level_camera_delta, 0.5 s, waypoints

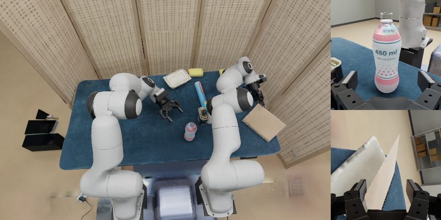R 604 1056 652, 36 43 -83, -13 -85 -50, 56. L 45 1022 552, 68 26 -69, -72 1 -70, 85. Camera 1159, -2 86 51, 100 3 0

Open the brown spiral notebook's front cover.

R436474461531528462486 L500500500501500501500
